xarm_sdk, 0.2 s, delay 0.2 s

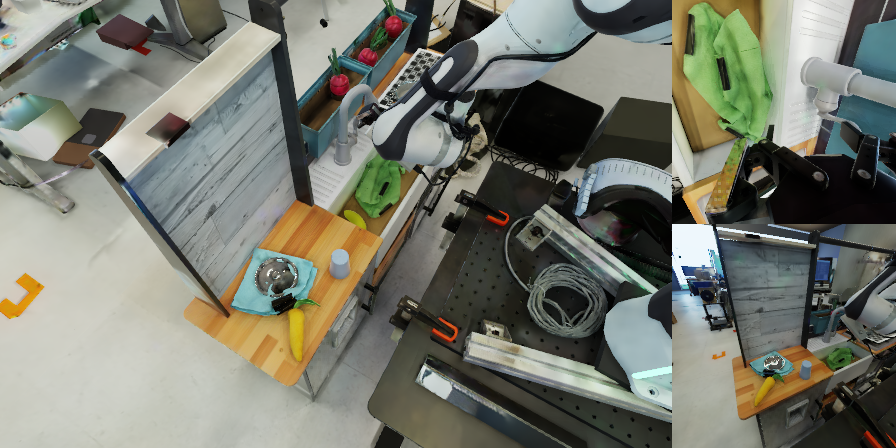R 645 -259 64, 55 -12 -83, 83 15 53, 85. Camera 316 408 848, 29 -43 -86, -83 -55 0
arm.set_servo_cartesian([645.0, -259.0, 63.5, 147.2, 10.4, 93.3])
arm.set_gripper_position(850)

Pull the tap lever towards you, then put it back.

arm.set_servo_cartesian([644.7, -259.3, 65.8, 147.4, 10.2, 93.2])
arm.set_gripper_position(847)
